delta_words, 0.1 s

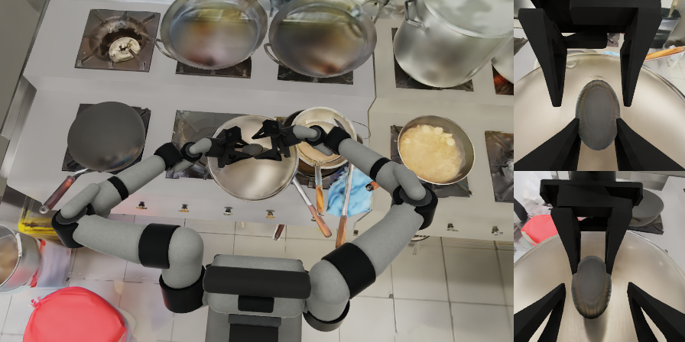R 3 993 443, -88 47 -11, -13 -2 99, 63. L -24 1005 434, 88 47 10, 11 0 -99, 30. Camera 1286, 0 94 35, 100 0 0

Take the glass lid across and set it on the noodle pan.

R left 1 down 4 near 4 tipnear 1 ccw 1 tipright 1 close 41 L away 1 tipaway 0 close 30
